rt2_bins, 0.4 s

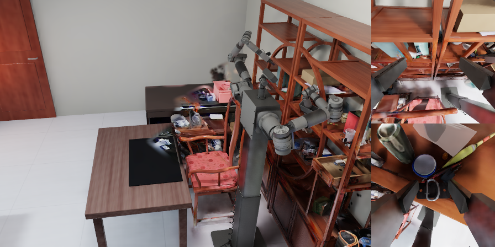R 466 65 243, 51 25 -82, 40 -91 -3, 43. L 259 489 551, 78 -4 -62, -2 -100 3, 80. Camera -816 -1905 1428, 13 86 -50, 99 -15 0

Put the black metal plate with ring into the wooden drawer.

0 124 126 142 128 128 128 139 128 128 128 128 128 128 0
